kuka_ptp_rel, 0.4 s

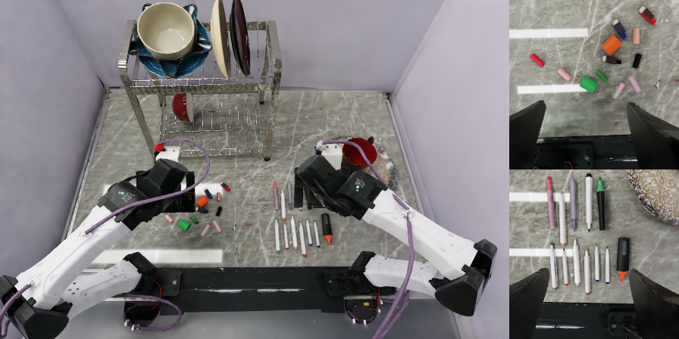R joints 47 63 60 -60 28 41, 197 -169 186, 63 1 -78, 1 -100 0, 88. L joints -39 53 54 -60 -22 -31, 187 213 181, 62 -3 -79, -2 -100 1, 88. Camera -172 20 956, 50 -3 -87, -1 -100 2

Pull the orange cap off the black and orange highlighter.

R: GRIP(88.2)
L: PTP_REL {A1 -0.19, A2 -0.08, A3 -0.03, A4 0.03, A5 0.16, A6 -0.14}
L: GRIP(88.2)
